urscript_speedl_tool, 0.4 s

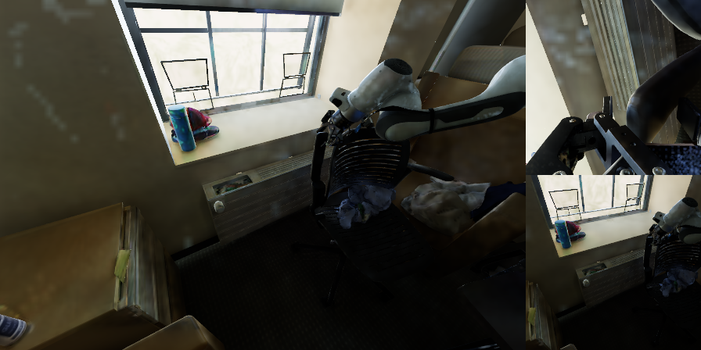R 254 375 683, -28 85 45, 16 50 -85, 63. Camera 783, 1 65 76, 100 -1 0

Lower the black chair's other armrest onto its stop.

speedl(in_tool([0.002, 0.068, -0.038, -0.07, 0.05, -0.06]), a=5)
rq_move(76)
